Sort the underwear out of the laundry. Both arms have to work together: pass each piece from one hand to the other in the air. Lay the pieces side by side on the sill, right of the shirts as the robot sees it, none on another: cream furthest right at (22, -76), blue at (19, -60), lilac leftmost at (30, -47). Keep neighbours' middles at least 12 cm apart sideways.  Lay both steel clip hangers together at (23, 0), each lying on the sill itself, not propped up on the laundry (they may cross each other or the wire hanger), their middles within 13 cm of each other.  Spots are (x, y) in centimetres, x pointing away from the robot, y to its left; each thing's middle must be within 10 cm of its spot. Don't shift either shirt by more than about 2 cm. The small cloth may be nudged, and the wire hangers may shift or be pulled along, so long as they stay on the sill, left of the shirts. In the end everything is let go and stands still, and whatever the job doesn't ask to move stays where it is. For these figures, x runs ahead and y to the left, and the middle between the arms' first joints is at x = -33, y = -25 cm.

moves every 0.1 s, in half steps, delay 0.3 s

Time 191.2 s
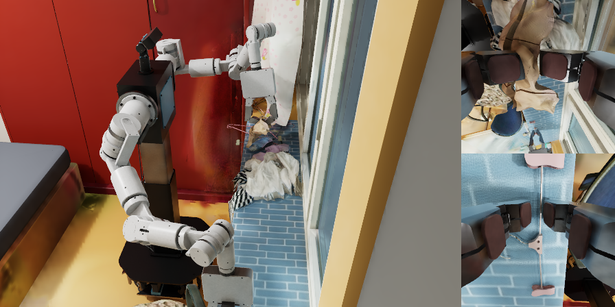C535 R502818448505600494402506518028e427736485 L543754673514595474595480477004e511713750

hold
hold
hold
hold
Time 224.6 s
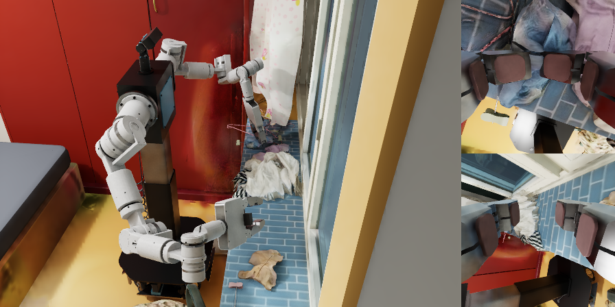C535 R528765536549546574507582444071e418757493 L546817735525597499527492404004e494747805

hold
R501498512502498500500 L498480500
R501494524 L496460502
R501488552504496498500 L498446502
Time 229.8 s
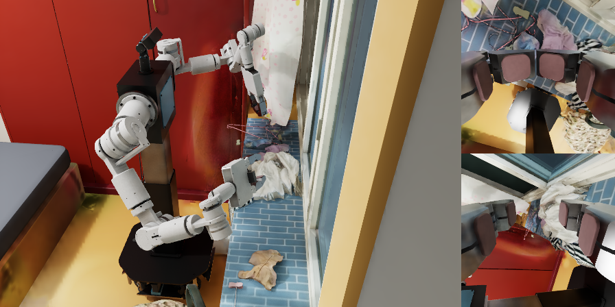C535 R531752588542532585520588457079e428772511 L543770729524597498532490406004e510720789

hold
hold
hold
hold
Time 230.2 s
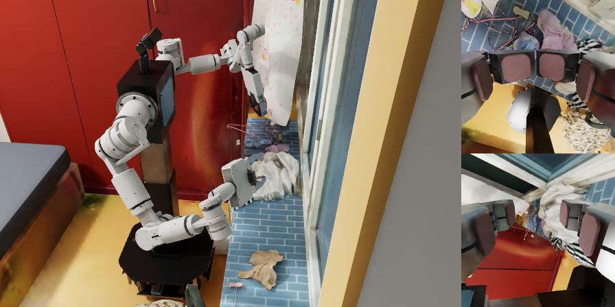C535 R531752588542532585520588457078e428772511 L543770729524597498532490406004e510720789

hold
hold
hold
hold
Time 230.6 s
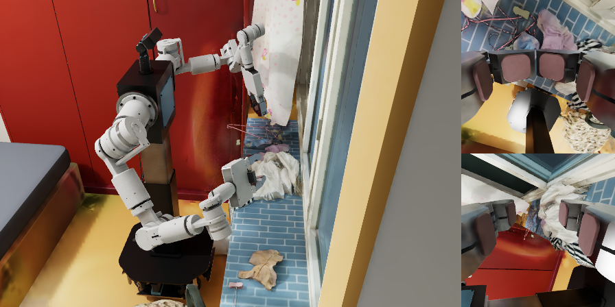C535 R531752588542532585520588457079e428772511 L543770729524597498532490406004e510720789

hold
hold
hold
hold
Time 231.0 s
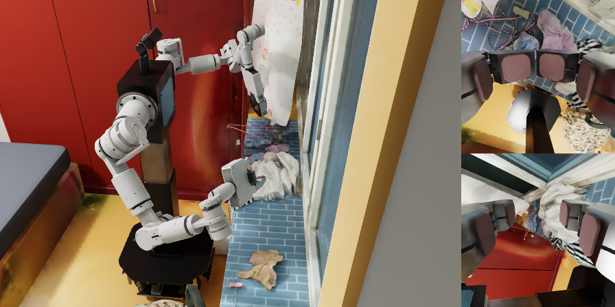C535 R531752588542532585520588457078e428772511 L543770729524597498532490406004e510720789

hold
hold
hold
hold
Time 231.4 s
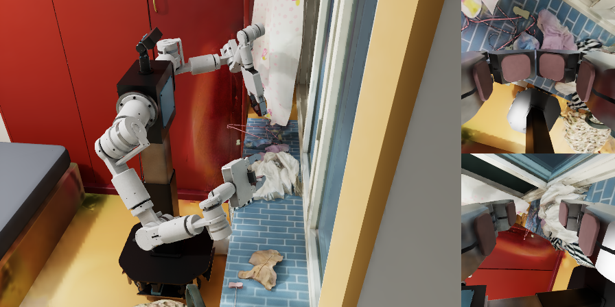C535 R531752588542532585520588457079e428772511 L543770729524597498532490406004e510720789

hold
hold
hold
L499518506502506502515
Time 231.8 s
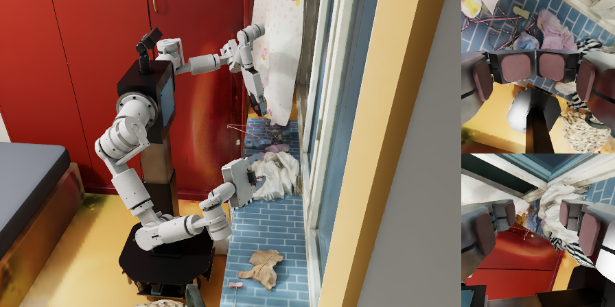C535 R531752588542532585520588457079e428772511 L543770729524597498532490406004e510720789

L497536510504512504515
L494564521507518507538
L491588531509526511533
L490596535509528511540
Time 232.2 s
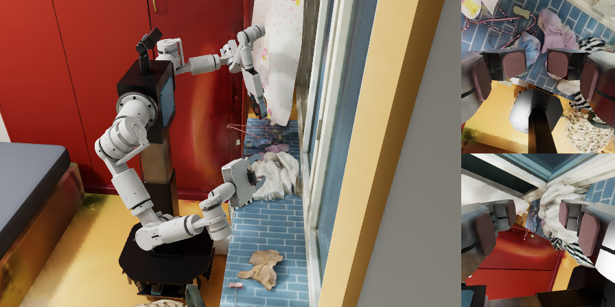C535 R531752588542532585520588457079e428772511 L543776730522597499526493404032e508724792

L489594533509528509533
L491572525507520507527
L494550519507512505516
L497524510504508504500
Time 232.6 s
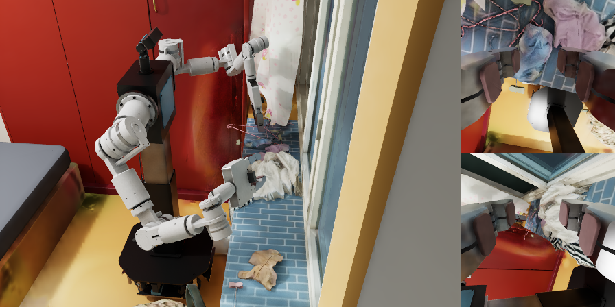C535 R531752588542532585520588457078e428772511 L541795737515599502505501400091e504731798

L498506502
hold
hold
hold
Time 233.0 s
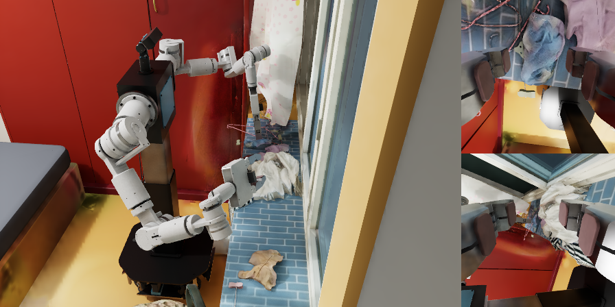C535 R531752588542532585520588457078e428772511 L541800739514599504500504400101e503734800

hold
hold
hold
hold
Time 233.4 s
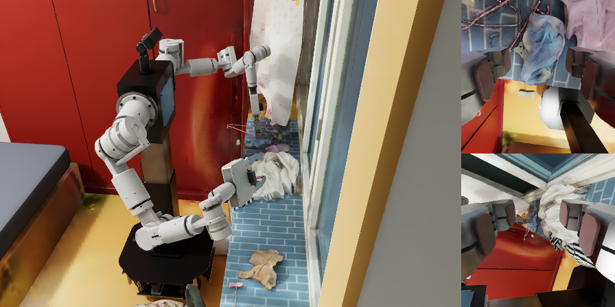C535 R531752588542532585520588457079e428772511 L541800739514599504500504400101e503734800

hold
hold
hold
hold
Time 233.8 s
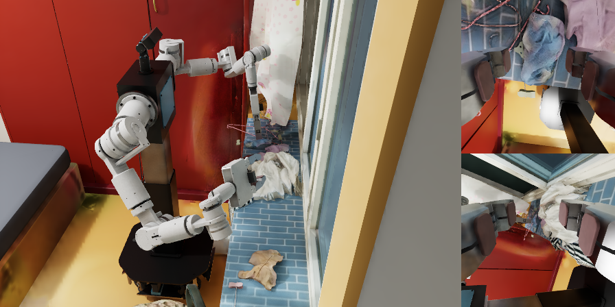C535 R531752588542532585520588457078e428772511 L541800739514599504500504400101e503734800

hold
hold
hold
hold
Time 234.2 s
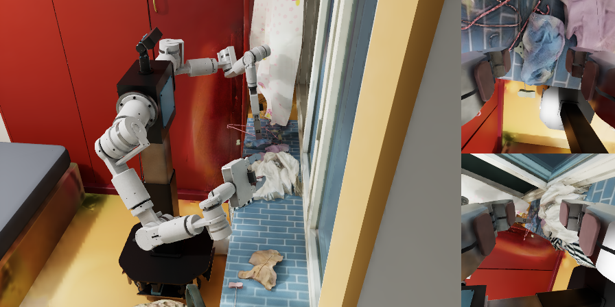C535 R531752588542532585520588457079e428772511 L541800739514599504500504400101e503734800

hold
hold
hold
hold
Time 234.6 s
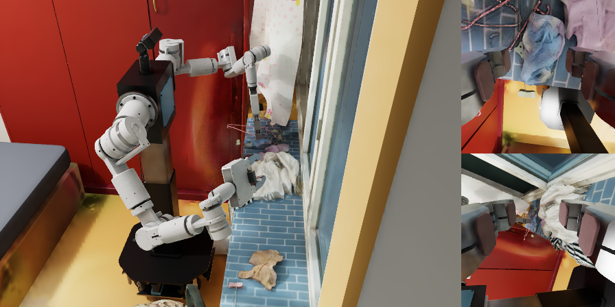C535 R531752588542532585520588457078e428772511 L541800739514599504500504400101e503734800

hold
hold
hold
hold
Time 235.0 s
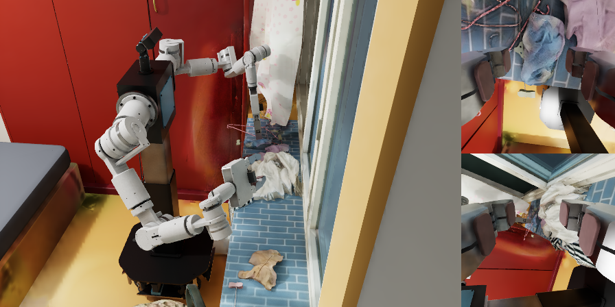C535 R531752588542532585520588457079e428772511 L541800739514599504500504400101e503734800

hold
hold
hold
hold
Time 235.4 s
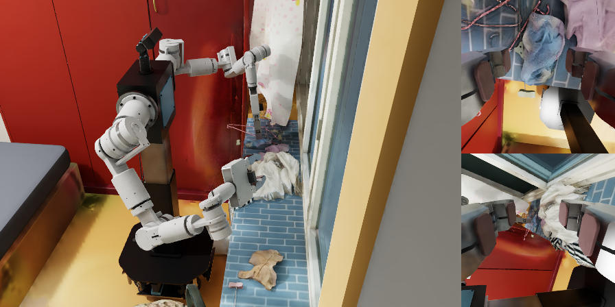C535 R531752588542532585520588457078e428772511 L541800739514599504500504400101e503734800

hold
hold
hold
hold
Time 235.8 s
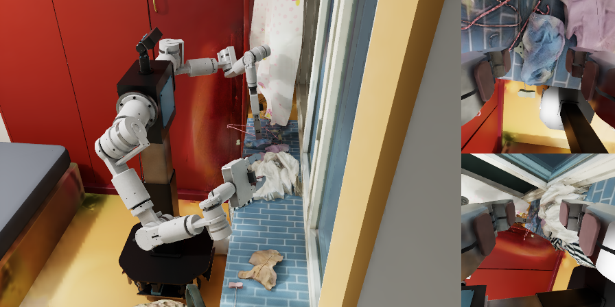C535 R531752588542532585520588457079e428772511 L541800739514599504500504400101e503734800

hold
hold
hold
hold
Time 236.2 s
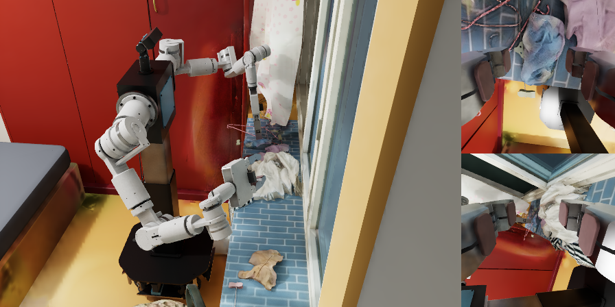C535 R531752588542532585520588457078e428772511 L541800739514599504500504400101e503734800

hold
hold
hold
hold
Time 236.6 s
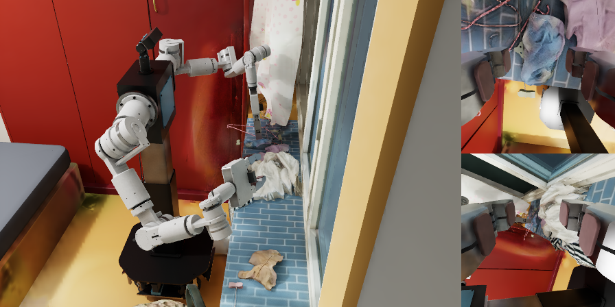C535 R531752588542532585520588457079e428772511 L541800739514599504500504400101e503734800

hold
hold
hold
hold
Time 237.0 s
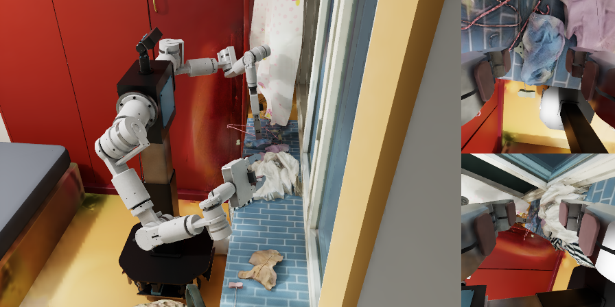C535 R531752588542532585520588457078e428772511 L541800739514599504500504400101e503734800

hold
hold
hold
hold
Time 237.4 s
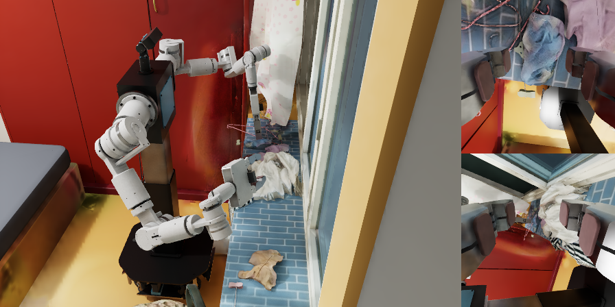C535 R531752588542532585520588457079e428772511 L541800739514599504500504400101e503734800

hold
hold
hold
hold
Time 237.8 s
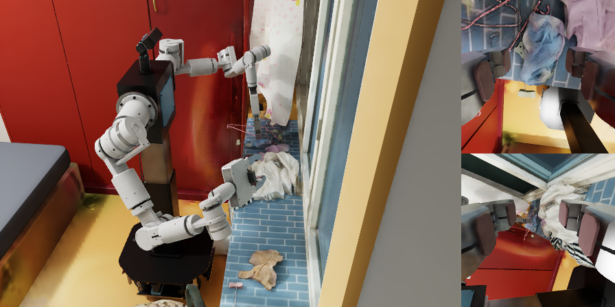C535 R531752588542532585520588457078e428772511 L541800739514599504500504400101e503734800

hold
hold
hold
hold
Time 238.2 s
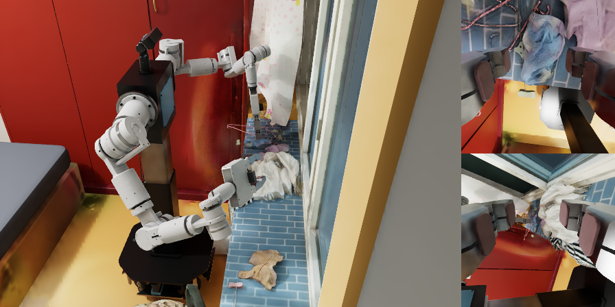C535 R531752588542532585520588457079e428772511 L541800739514599504500504400101e503734800

hold
hold
hold
hold
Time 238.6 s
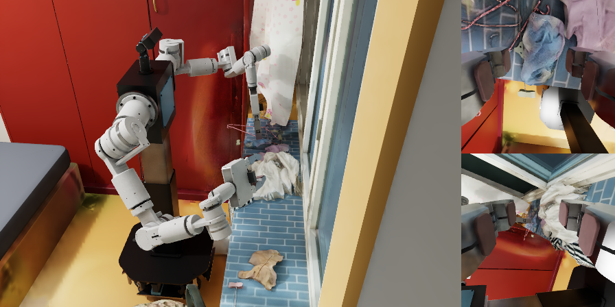C535 R531752588542532585520588457078e428772511 L541800739514599504500504400101e503734800

hold
hold
hold
hold
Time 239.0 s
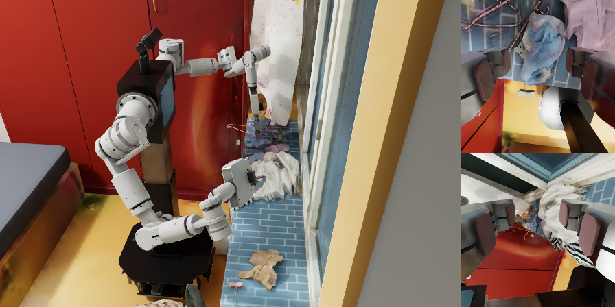C535 R531752588542532585520588457079e428772511 L541800739514599504500504400101e503734800

hold
hold
hold
hold
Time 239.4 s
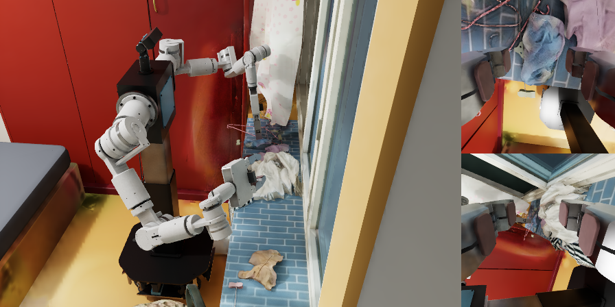C535 R531752588542532585520588457078e428772511 L541800739514599504500504400101e503734800

L505516493500506502500
L513530489500514504500
L511534489501512506500
L509534491500510504500
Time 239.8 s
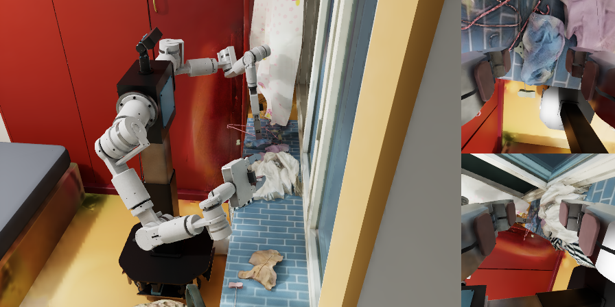C535 R531752588542532585520588457079e428772511 L542801738513599503498503400101e503734800

L506532495502506502500
L502528500
L502528500
L502528502
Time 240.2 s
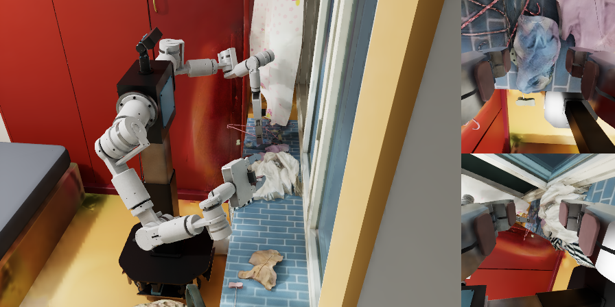C535 R531752588542532585520588457078e428772511 L544808736511599503490504401101e502736799

L500516502
hold
hold
hold
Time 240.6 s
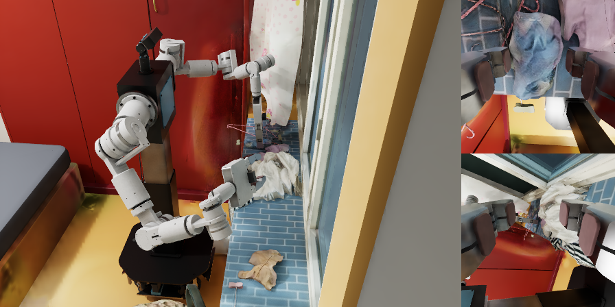C535 R531752588542532585520588457079e428772511 L544813736511599503490504401101e501738799

hold
hold
hold
L500502500
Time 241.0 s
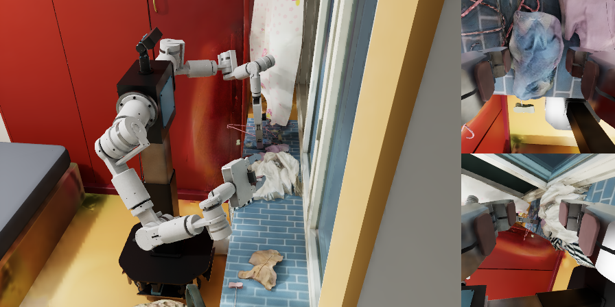C535 R531752588542532585520588457078e428772511 L544813736511599503490504401101e501738799

L500504500
L500504500
L500506502
L500506502
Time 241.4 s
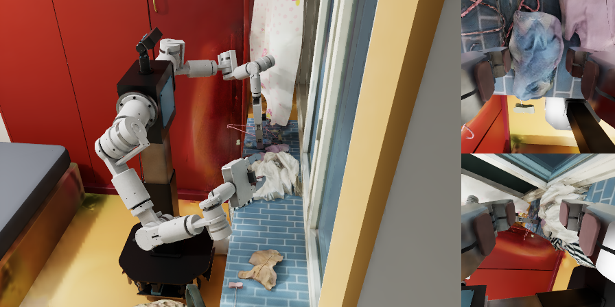C535 R531752588542532585520588457078e428772511 L544813736511599503490504401101e501738799

L500504500
L500504500
L500506500
L500506500
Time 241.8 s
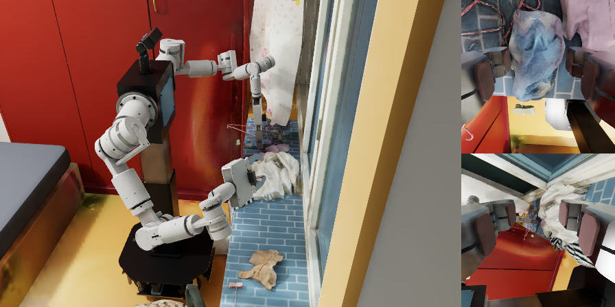C535 R531752588542532585520588457078e428772511 L544814736511599503490504401101e501739800

L500506500
L500506500
L500504500
hold
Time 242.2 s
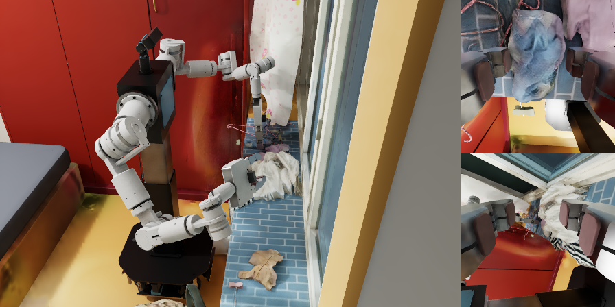C535 R531752588542532585520588457079e428772511 L544815736511599503490504401101e501739800

hold
hold
hold
hold
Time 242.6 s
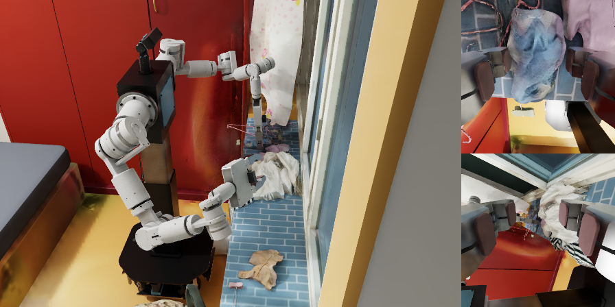C535 R531752588542532585520588457078e428772511 L544815736511599503490504401101e501739800

hold
hold
hold
L500500500500500500480
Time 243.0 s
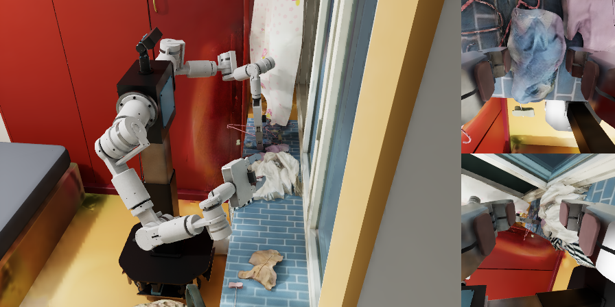C535 R531752588542532585520588457079e428772511 L544815736511599503490504401101e501739800

L500500500500500500480
hold
hold
hold
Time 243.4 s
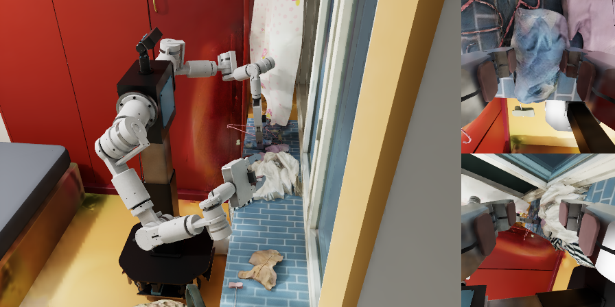C535 R531752588542532585520588457078e428772511 L544815736511599503490504401079e501739800

hold
hold
hold
hold
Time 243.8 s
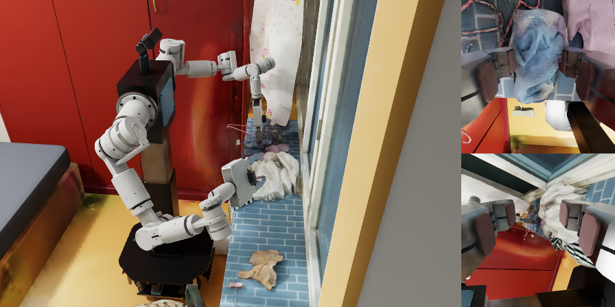C535 R531752588542532585520588457079e428772511 L544815736511599503490504401079e501739800

hold
hold
hold
hold
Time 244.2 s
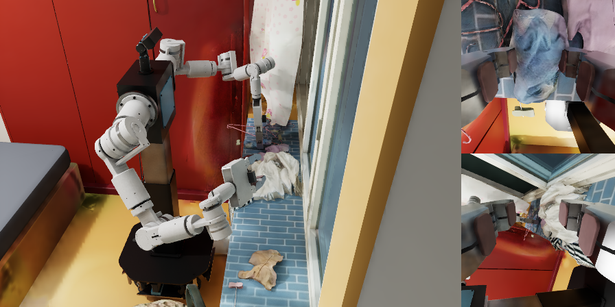C535 R531752588542532585520588457078e428772511 L544815736511599503490504401079e501739800

hold
hold
hold
hold
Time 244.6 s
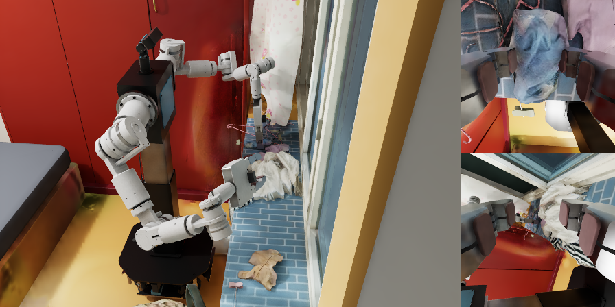C535 R531752588542532585520588457079e428772511 L544815736511599503490504401079e501739800

hold
hold
hold
hold
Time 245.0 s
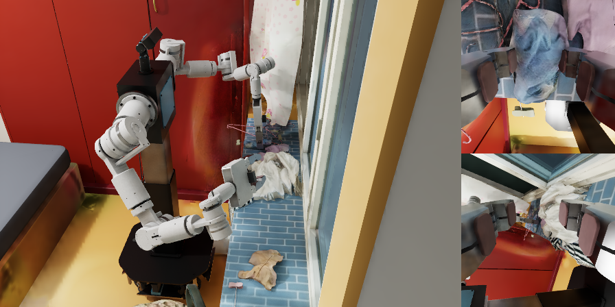C535 R531752588542532585520588457078e428772511 L544815736511599503490504401079e501739800

hold
hold
hold
hold
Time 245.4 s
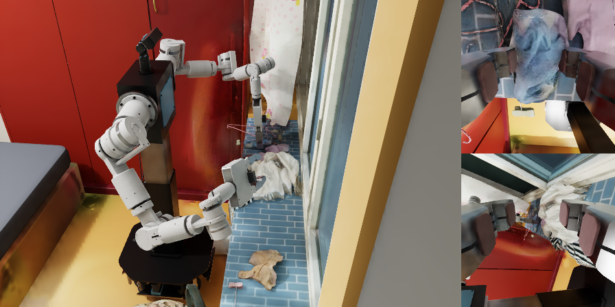C535 R531752588542532585520588457079e428772511 L544815736511599503490504401079e501739800

hold
hold
hold
hold
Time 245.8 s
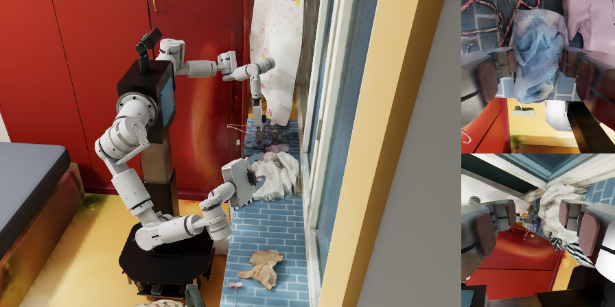C535 R531752588542532585520588457078e428772511 L544815736511599503490504401079e501739800

hold
hold
hold
hold
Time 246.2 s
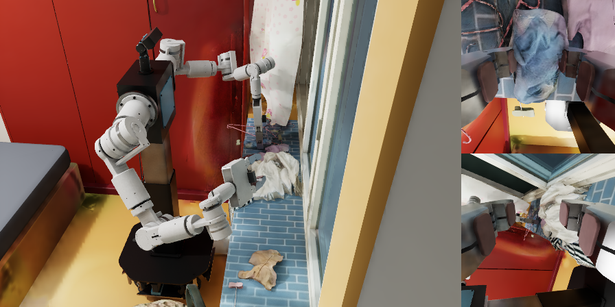C535 R531752588542532585520588457079e428772511 L544815736511599503490504401079e501739800

hold
hold
hold
hold
